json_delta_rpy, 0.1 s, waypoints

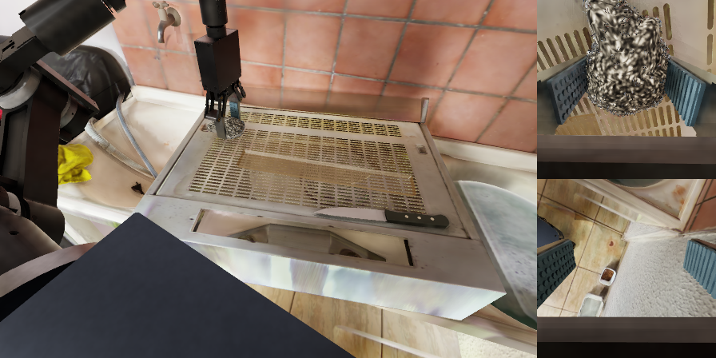R 355 -499 259, 31 -1 -95, 60 -77 20, 84. L 493 394 161, -1 -2 -100, 99 14 -1, 57. Base. Head 32 47. Camera 100 31 528, 58 37 -72, 54 -84 0

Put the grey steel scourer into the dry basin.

{"right": {"position": {"x": -0.6, "y": -0.2, "z": -0.4}, "rotation": {"roll": 0.1, "pitch": 0.0, "yaw": 0.0}}, "left": {"position": {"x": 0.0, "y": -0.1, "z": 14.7}, "rotation": {"roll": 0.0, "pitch": 0.0, "yaw": -0.9}, "grip": 0.63}, "base": {"forward": 0.0, "left": 0.0, "turn_left": 0.1}, "head": {"pan": -0.1, "tilt": 0.0}}
